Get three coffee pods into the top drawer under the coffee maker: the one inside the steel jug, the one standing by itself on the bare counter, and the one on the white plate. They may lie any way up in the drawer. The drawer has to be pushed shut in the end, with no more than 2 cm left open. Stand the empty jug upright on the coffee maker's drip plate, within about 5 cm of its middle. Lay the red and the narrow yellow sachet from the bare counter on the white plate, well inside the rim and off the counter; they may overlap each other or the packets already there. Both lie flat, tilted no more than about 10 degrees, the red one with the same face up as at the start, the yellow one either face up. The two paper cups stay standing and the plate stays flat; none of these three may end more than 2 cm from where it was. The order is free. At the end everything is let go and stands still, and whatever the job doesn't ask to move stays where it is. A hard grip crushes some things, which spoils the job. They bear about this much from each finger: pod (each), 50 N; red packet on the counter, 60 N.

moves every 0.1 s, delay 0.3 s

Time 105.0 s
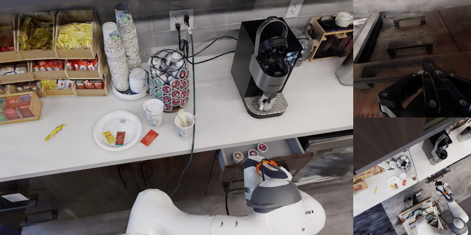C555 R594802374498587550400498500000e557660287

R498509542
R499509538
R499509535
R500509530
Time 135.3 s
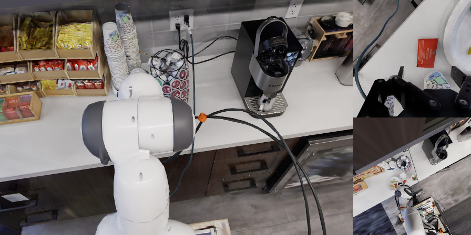C555 R468755411512598517419500559084e480610323

R497509506
R497509506
R497509506
R498507505
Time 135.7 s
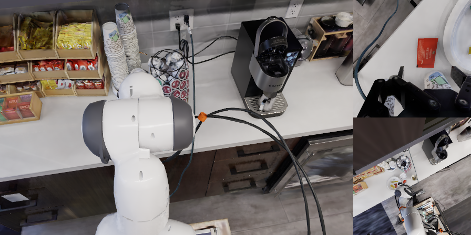C555 R468755412512598517420500560084e480610324

R498504503
hold
hold
R501498499
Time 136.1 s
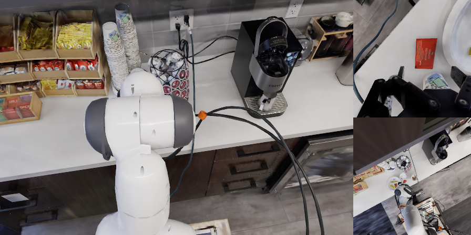C555 R467757413512598516420500560084e481612326

R501498498
R501498498
R501498498
R501498498
R501498498
R501498498
R501498498
R502502500501500500493
R504507502501500499493
R505510503501500499487
R504513503501500499493
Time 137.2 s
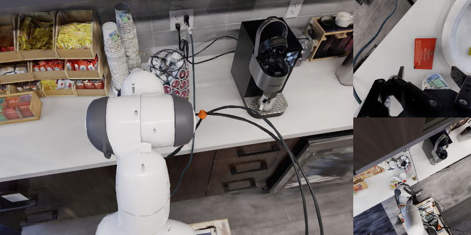C555 R467758414512598516420500560083e481612327

R502516504500500500494
R501517505500500500493
R501517506500500500492
R501516508500500500494
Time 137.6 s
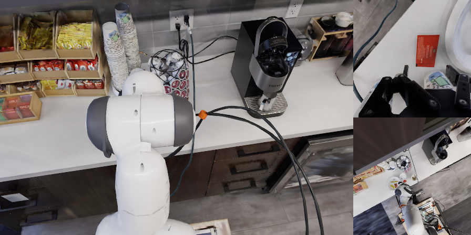C555 R469759414514597518420500560069e481612328

R500514509
R499512509
R498510508
R498508507
